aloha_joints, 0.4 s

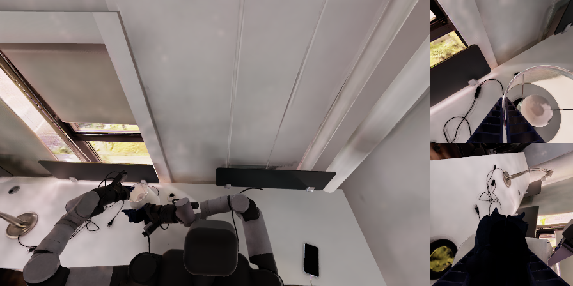R joints -108 -15 87 -91 142 -15 81, 289 358 325, 3 91 -41, 36 37 86, 55. L joints 98 97 95 -102 -38 -37 -38, 422 435 365, 68 -31 -66, -49 -86 -11, 6. Camera -79 -41 1293, 68 3 -73, 5 -100 0
[1.719, 1.688, 1.658, -1.782, -0.660, -0.652, -0.668, 0.06, -1.893, -0.270, 1.516, -1.583, 2.477, -0.268, 1.419, 0.53]

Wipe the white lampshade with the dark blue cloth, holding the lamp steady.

[1.719, 1.688, 1.658, -1.782, -0.661, -0.652, -0.668, 0.00, -1.910, -0.263, 1.536, -1.548, 2.458, -0.236, 1.415, 0.15]
